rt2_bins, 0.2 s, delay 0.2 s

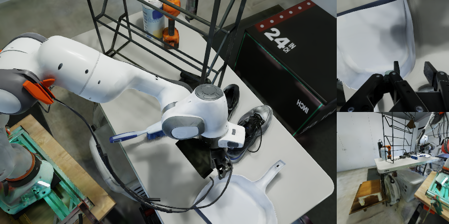R 445 -542 93, -10 -34 -94, 28 89 -35, 44. Camera 134 -605 947, 37 34 -86, 68 -74 0

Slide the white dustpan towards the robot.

0 128 128 128 128 128 128 127
